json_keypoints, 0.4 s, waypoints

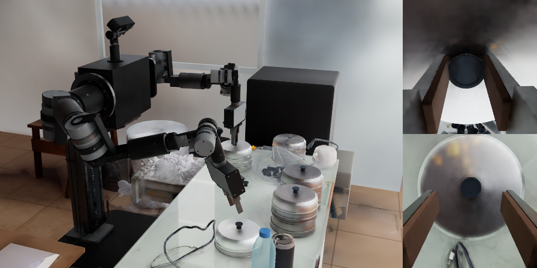R 692 -509 148, 24 24 -94, 71 -71 -1, 44. L 517 99 125, 1 0 -100, 13 99 0, 23. Camera 1021 -1742 852, -32 88 -34, 94 34 0
{"right": {"points": [663.4, -538.1, 260.5, 669.3, -486.3, 147.8, 714.3, -531.2, 147.5]}, "left": {"points": [516.3, 98.5, 245.3, 519.6, 119.8, 125.3, 514.3, 77.6, 125.2]}}

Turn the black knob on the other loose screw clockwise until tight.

{"right": {"points": [663.3, -537.9, 260.6, 669.0, -486.1, 147.9, 714.4, -531.2, 147.5]}, "left": {"points": [517.9, 100.2, 244.8, 525.1, 107.4, 124.8, 511.4, 92.9, 124.8]}}
